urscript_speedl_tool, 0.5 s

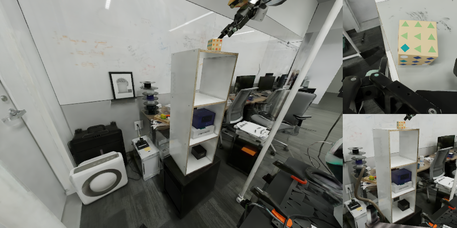R 282 -152 720, -67 73 -12, -17 0 98, 88. Camera 215, 1 40 92, 100 -3 0

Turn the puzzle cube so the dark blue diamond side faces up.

speedl(in_tool([0.000, 0.000, -0.001, 0.00, 0.01, 0.00]), a=5)
rq_move(0)
